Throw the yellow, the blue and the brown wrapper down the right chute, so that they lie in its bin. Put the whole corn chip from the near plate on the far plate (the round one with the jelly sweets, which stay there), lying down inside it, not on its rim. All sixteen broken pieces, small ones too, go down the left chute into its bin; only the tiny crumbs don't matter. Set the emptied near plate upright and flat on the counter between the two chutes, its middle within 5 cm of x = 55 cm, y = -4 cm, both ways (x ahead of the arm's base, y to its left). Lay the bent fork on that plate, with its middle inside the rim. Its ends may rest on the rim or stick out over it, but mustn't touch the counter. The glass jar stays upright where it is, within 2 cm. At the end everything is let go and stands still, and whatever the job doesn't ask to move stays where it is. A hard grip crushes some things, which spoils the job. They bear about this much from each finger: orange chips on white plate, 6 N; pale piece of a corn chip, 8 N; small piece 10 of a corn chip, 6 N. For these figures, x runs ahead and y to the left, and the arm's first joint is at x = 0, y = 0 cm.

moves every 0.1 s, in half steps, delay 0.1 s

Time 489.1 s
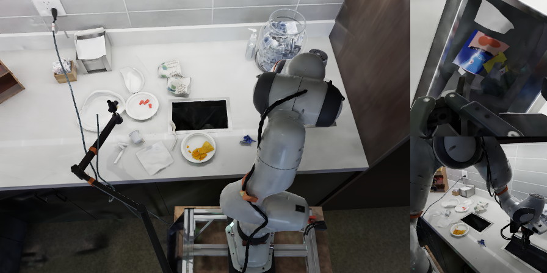C564 R603806441501600500453500588088e560667360

R499496494
R500496493
R499496494
R501496496
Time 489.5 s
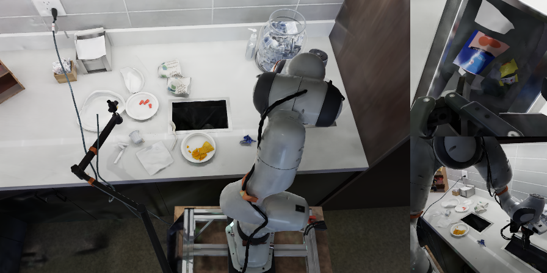C564 R603806441501600500453500588088e560668360

R499496497
R499496497
R497496498
R497496498
R498496499
R499496497
R499498497
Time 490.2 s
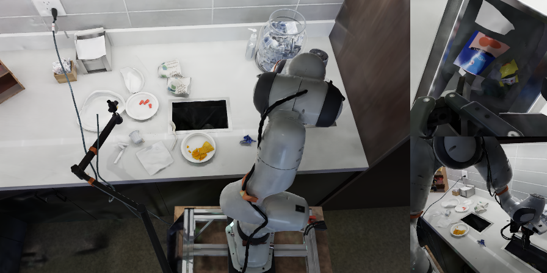C564 R603806441500600500453500588088e560667359

hold
hold
hold
hold
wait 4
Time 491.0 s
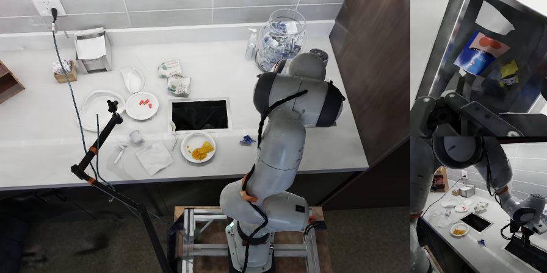C564 R603806441500600500453500588088e560667359

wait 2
R502480501
R502462501
R486442515505500492500
R472428525507502486500
R433446555515504469500
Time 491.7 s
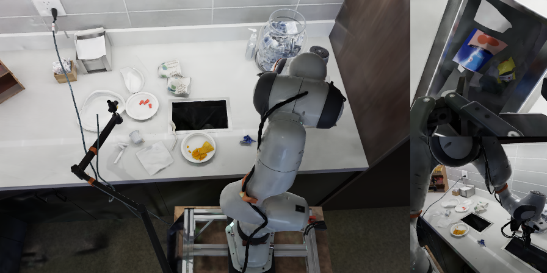C564 R602801442502600501452500588088e559665357

R403472580522504455500
R376504603526504453500
R363526616527504455500
R384536613521504468500
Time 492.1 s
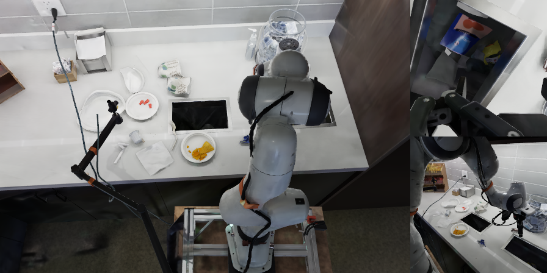C564 R588795453522597510451502587088e549663356

R412540610515506477500
R452532595510504485500
R480526582508504488500
R501516558507504490500
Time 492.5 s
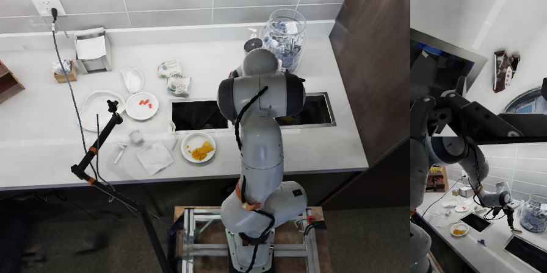C564 R570799464530594516452501588088e538668362

R509510542505504492500
R508506529504504493500
R506504523503504495500
R505506522503504495500
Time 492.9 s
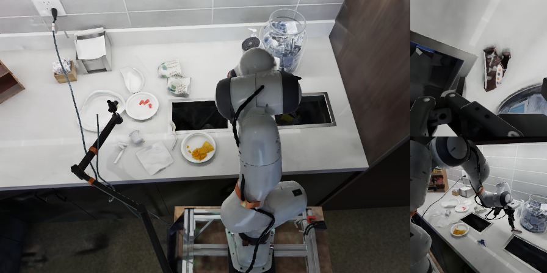C564 R570800468531594517452500588088e536671364

R503506521503504495500
R502506518
R501506513
R500504507
